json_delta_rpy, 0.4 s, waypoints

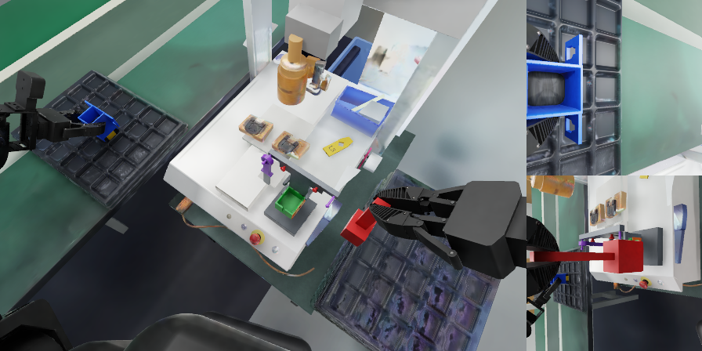R 324 -135 355, 27 63 -73, -92 39 -1, 10. L 494 580 79, 68 -21 -70, -31 -95 -1, 50. Camera 160 -9 711, 42 12 -90, 26 -96 0

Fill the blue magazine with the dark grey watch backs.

{"right": {"position": {"x": 0.1, "y": 0.1, "z": 0.3}, "rotation": {"roll": 0.1, "pitch": 0.0, "yaw": -0.1}, "grip": 0.00}, "left": {"position": {"x": -8.0, "y": -0.9, "z": -8.0}, "rotation": {"roll": -0.6, "pitch": 1.3, "yaw": 0.2}, "grip": 0.40}}
